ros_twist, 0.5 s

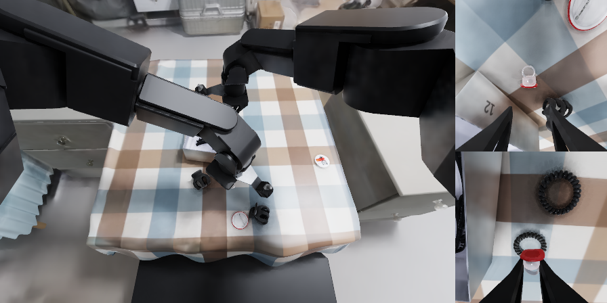R 635 10 60, 0 0 -100, 99 10 0, 18. L 423 30 64, 12 15 -98, -79 61 0, 42. Base. Camera 216 24 545, 49 0 -87, 1 -100 0

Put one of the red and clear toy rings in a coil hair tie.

right_twist: {linear: {x: 0.000, y: 0.001, z: 0.001}, angular: {x: 0.00, y: 0.00, z: 0.00}}
right_gripper: {position: 0.005}
left_twist: {linear: {x: 0.007, y: 0.002, z: -0.009}, angular: {x: 0.00, y: -0.02, z: 0.01}}
left_gripper: {position: 0.044}
cmd_vel: {linear: {x: 0.000, y: 0.000}, angular: {z: 0.000}}
